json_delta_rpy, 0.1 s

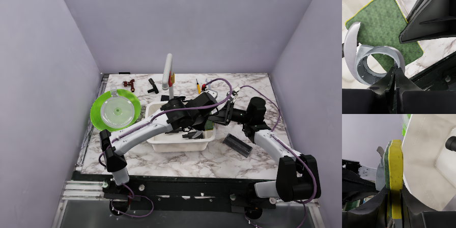R 281 -80 253, 21 98 -6, 30 -12 -95, 13. L 235 -40 278, 54 -37 -75, -44 -89 12, 4. Camera -162 30 974, 53 8 -85, 10 -99 -3

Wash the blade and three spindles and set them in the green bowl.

{"right": {"position": {"x": -12.4, "y": -2.3, "z": -5.0}, "rotation": {"roll": -0.2, "pitch": 0.9, "yaw": -0.1}, "grip": 0.00}, "left": {"position": {"x": -1.1, "y": 0.2, "z": 0.0}, "rotation": {"roll": 0.1, "pitch": 0.0, "yaw": -0.1}, "grip": 0.00}}
